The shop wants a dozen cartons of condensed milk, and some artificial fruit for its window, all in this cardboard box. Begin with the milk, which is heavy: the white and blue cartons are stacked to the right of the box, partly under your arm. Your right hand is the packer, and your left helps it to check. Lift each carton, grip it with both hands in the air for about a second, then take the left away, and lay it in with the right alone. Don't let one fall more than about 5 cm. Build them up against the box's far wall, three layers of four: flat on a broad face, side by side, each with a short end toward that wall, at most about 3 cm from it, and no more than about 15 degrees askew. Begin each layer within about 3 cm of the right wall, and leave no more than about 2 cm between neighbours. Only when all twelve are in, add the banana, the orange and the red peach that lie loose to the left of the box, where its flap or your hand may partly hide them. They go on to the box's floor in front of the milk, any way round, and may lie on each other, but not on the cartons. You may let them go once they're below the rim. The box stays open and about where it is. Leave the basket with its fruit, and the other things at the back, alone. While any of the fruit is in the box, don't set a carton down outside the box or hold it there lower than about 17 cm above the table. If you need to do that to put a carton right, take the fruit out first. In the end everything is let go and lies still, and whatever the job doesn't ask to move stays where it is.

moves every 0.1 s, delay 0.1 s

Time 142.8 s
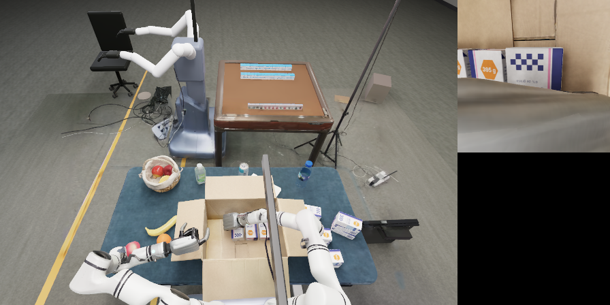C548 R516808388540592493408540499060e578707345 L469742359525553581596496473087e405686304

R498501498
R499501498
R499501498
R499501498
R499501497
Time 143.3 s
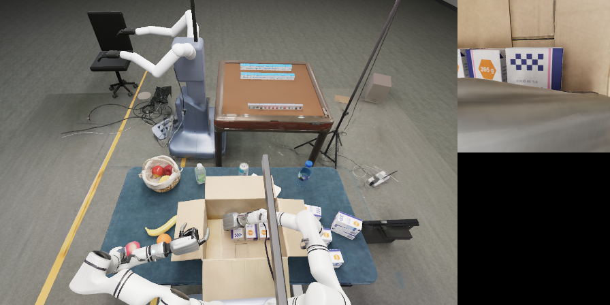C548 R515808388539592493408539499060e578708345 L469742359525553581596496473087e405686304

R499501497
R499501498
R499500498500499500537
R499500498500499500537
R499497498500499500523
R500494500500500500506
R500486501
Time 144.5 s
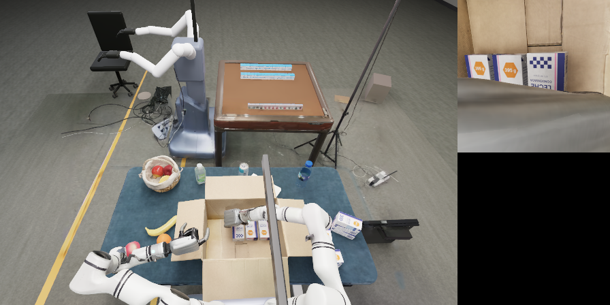C548 R519790386536593489407537506082e583688344 L469742359525553581596496473087e405686304

R544446503502519503500
R549448504502522503500
R554454504503524503500
R555457504504525503500
R559462504503526503500
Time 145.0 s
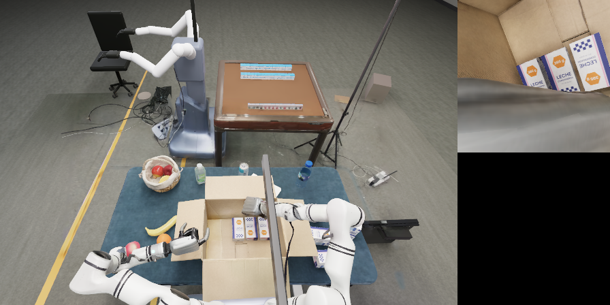C548 R543766386524595480415531543082e593661332 L469742359525553581596496473087e405686304

R561465504503527504500
R564472503503527503500
R566478502503527502500
R567486502503526502500
R568492503503526502500
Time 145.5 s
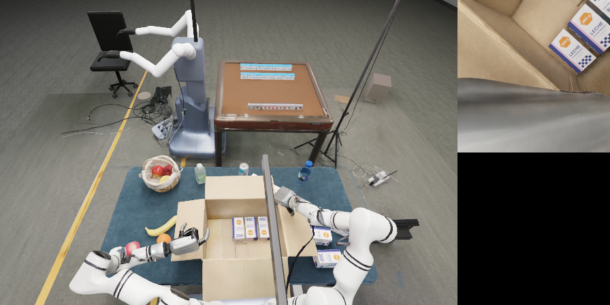C548 R575753388508597477442524578082e600649317 L469742359525553581596496473087e405686304

R570499501502526501500
R570503501502526501500
R570507501502525501500
R570509501502525500500
R568512500501524500500
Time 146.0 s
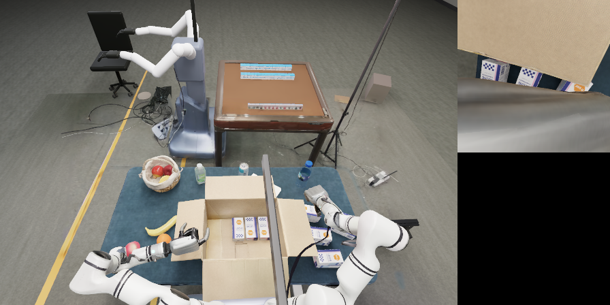C548 R610755389497598480482519596082e604650315 L469742359525553581596496473087e405686304

R568514500501524500500
R568518500502524500500
R566521499501524500500
R562525498500522499500
R557528499501520500500
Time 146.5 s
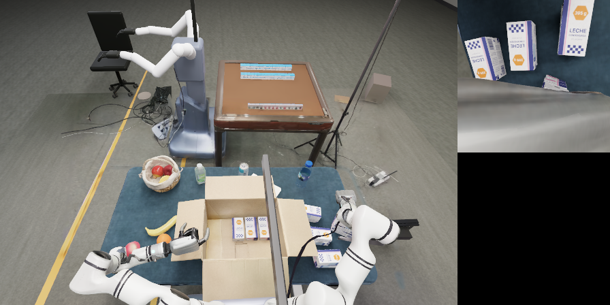C548 R644763390490598486523516596082e606660324 L469742359525553581596496473087e405686304

R545532498500516500500
R537534496500513500500
R523532497500509500500
R517530497499506500500
R509523499500503500500
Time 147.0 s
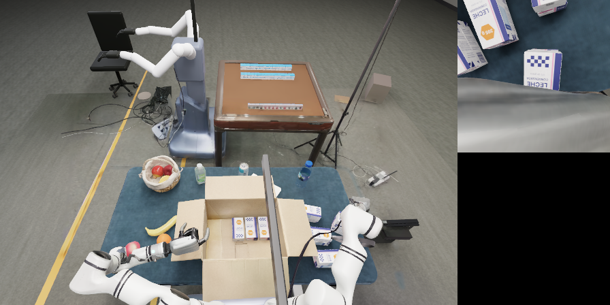C548 R661779391487599489542515590082e608675332 L469742359525553581596496473087e405686304

R504517498
R501509499
R500502501
hold
hold
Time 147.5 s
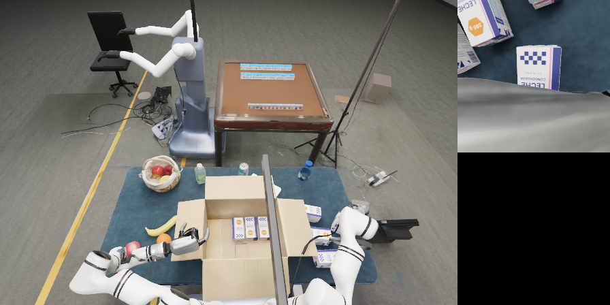C548 R662783390487599489543515589082e608681334 L469742359525553581596496473087e405686304

hold
R500507500
R500515500
R499521499
R499521499
R500516499
R500512499
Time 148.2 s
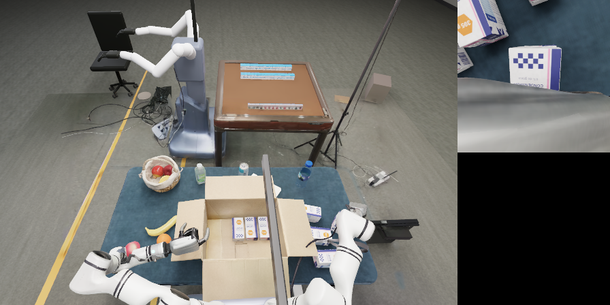C548 R662791390487599489543515589083e609687335 L469742359525553581596496473087e405686304

R500506500
hold
hold
hold
R500500500500501501460
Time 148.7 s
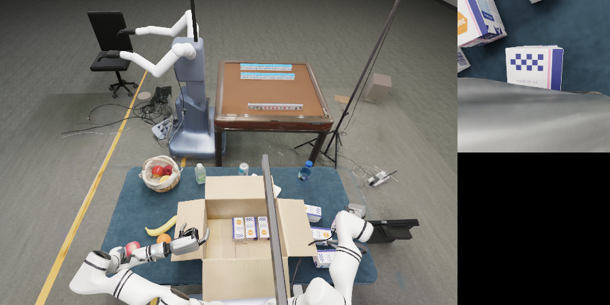C548 R662793390487599489543515589083e609689335 L469742359525553581596496473087e405686304

R500500500500501501460
R500500500500500500460
R500500500500500500460
R500500500500500500460
R500500500499500500460
